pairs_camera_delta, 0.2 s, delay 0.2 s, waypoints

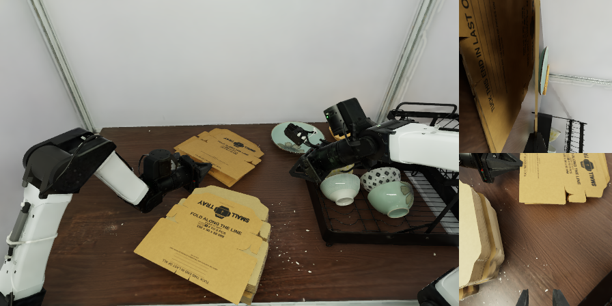R 170 43 710, -54 31 78, 65 -44 62, 22. L -67 41 876, 73 -28 63, 10 -86 -50, 1. Camera 654, -2 -76 -65

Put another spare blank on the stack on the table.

R: position x=+0 y=-1 z=+0 rotation rx=+0.4 ry=+0.2 rz=+0.0 grip=+1 | L: position x=-2 y=+4 z=+3 rotation rx=-3.0 ry=-1.1 rz=+1.5 grip=+17
